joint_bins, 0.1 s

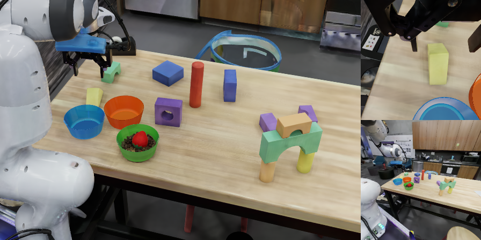R joints 16 5 9 -122 0 129 2, 509 232 110, -1 2 -100, 37 -93 -2, 78. Camera -498 -585 983, 69 35 -64, 45 -89 0

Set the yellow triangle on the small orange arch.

128 128 128 128 127 127 128 224
